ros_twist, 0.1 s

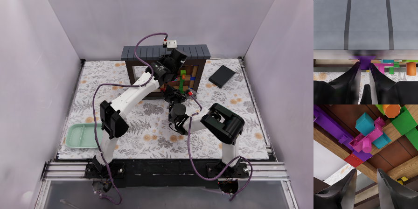R 390 -35 177, 99 -9 12, 2 -73 -68, 29. L 434 -15 277, 87 1 -50, 1 -100 -1, 14. Camera -179 23 949, 51 2 -86, 0 -100 -2

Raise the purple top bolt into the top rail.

right_twist: {linear: {x: -0.027, y: 0.005, z: -0.001}, angular: {x: 0.00, y: 0.00, z: 0.00}}
right_gripper: {position: 0.030}
left_twist: {linear: {x: 0.000, y: 0.000, z: 0.000}, angular: {x: 0.00, y: 0.00, z: 0.00}}
left_gripper: {position: 0.000}
